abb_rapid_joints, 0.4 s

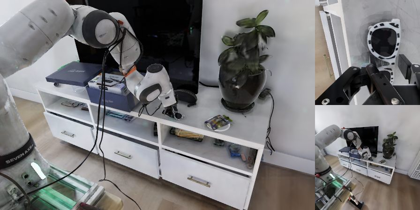R joints -18 62 4 -96 11 182 66, 689 -189 22, 39 -5 -92, 92 -6 40, 40. Camera -187 -624 700, 72 44 -54, 48 -87 -7
MoveAbsJ [-18.2,62.2,3.8,-96.1,11.2,181.9,66.1], vmax, fine, tool0;
g_MoveTo 40.4;

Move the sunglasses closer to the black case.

MoveAbsJ [-17.9,61.8,3.5,-96.5,11.3,182.0,66.5], vmax, fine, tool0;
